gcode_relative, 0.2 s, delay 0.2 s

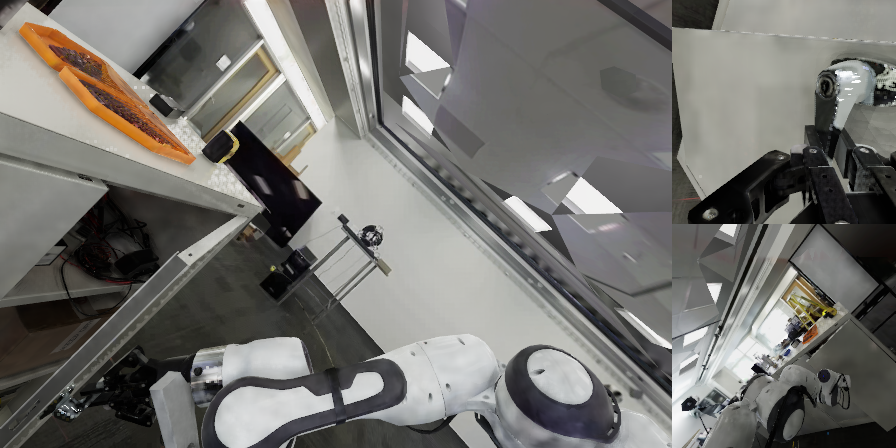R 701 168 -335, 41 42 -81, 54 60 59, 17. Camera 353 519 159, 59 -80 -6, -53 -44 72

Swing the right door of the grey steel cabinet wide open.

G91 G1 X-10.4 Y-18.5 Z-0.1 A0.1 B-0.1 C3.2 S0.2
